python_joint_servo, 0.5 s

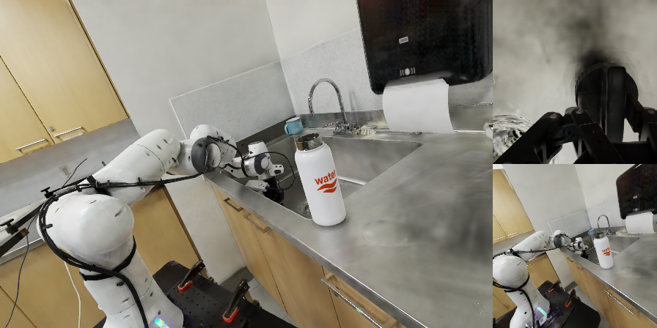R joints 10 76 4 -56 -5 132 23, 738 156 43, -1 0 -100, 17 98 -1, 41. Camera -63 -576 659, 66 69 -31, 60 -73 -33
arm.servo_j([0.171, 1.334, 0.067, -0.971, -0.084, 2.306, 0.396])
arm.gripper.move(0.041)

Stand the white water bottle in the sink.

arm.servo_j([0.172, 1.320, 0.071, -0.976, -0.085, 2.300, 0.397])
